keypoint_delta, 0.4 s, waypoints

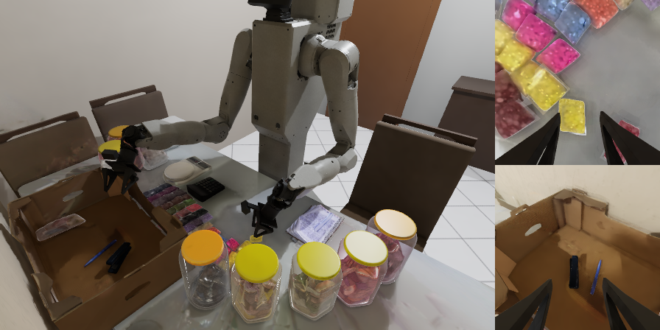R -449 590 714, -13 50 -85, -99 0 16, 58. L 31 782 708, -47 88 -2, -7 -1 100, 48. Camera 828, 0 57 83, 100 0 0

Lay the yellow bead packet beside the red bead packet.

R500500500504500499495500501 L508516492500502500504501492
